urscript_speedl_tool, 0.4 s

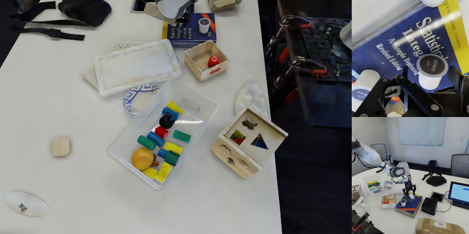R 7 576 767, 20 94 30, -84 0 54, 70. Camera 647, -1 89 45, 100 1 0

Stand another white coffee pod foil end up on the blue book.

speedl(in_tool([0.001, 0.000, -0.001, 0.00, 0.00, 0.01]), a=5)
rq_move(179)
